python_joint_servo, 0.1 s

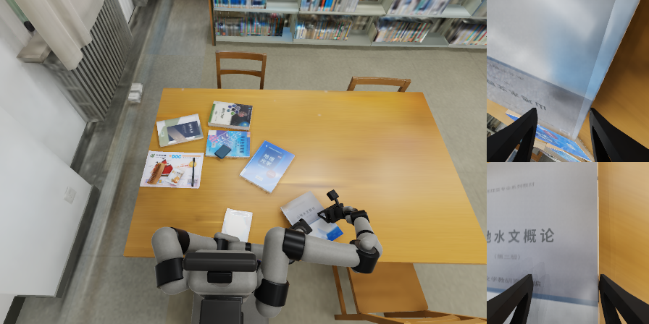R joints -23 89 -48 -84 58 8 -51, 343 -462 62, 31 49 -82, 50 -81 -29, 57. L joints 0 -28 -96 -65 -112 44 -86, 271 -324 63, 56 -10 -82, -50 75 -44, 46. Camera -117 -45 1287, 52 -1 -85, 2 -100 2
right.servo_j([-0.404, 1.547, -0.834, -1.461, 1.014, 0.144, -0.887])
right.gripper.move(0.057)
left.servo_j([0.008, -0.487, -1.683, -1.135, -1.950, 0.767, -1.508])
left.gripper.move(0.046)

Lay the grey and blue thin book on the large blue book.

right.servo_j([-0.426, 1.524, -0.834, -1.489, 1.057, 0.201, -0.857])
right.gripper.move(0.056)
left.servo_j([-0.053, -0.465, -1.632, -1.189, -1.930, 0.737, -1.500])
